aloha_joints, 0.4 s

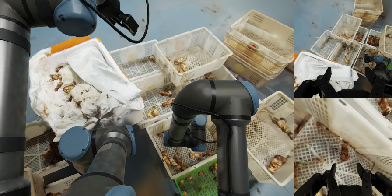R joints -55 -158 -114 15 91 -63, 516 -36 131, 19 16 -97, 97 11 21, 61. L joints -46 -55 -109 -86 72 41, 378 291 857, 48 0 -88, -2 -100 -1, 88. Camera 0 -84 1250, 42 31 -85, 59 -80 0
[-0.796, -0.955, -1.902, -1.496, 1.255, 0.723, 1.00, -0.968, -2.759, -1.997, 0.269, 1.580, -1.099, 0.69]

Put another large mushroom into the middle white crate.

[-0.796, -0.955, -1.902, -1.496, 1.255, 0.723, 1.00, -0.965, -2.890, -1.885, 0.286, 1.578, -1.094, 0.70]
